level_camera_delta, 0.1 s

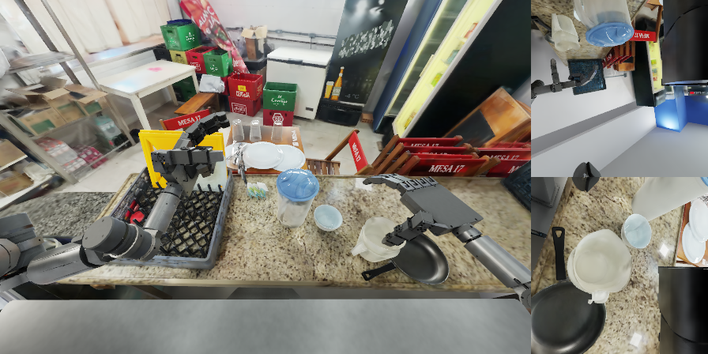R 404 520 295, -16 99 4, -48 -5 -87, 162, tips -101 4 163, -213 -171 119, -193 -198 119, -51 -80 42, -35 -101 42. L -117 319 395, 99 -11 -8, 13 49 86, 168, tips -105 4 160, -204 186 113, -182 211 113, -47 84 40, -28 104 40. Base. Camera 789, 0 73 68, 100 -1 0

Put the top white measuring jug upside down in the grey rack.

R519523493491506499500t500500500i501500501m500500500r500500499 L500500500500500500500t500500500i501500501m500500500l500500500 B500500500
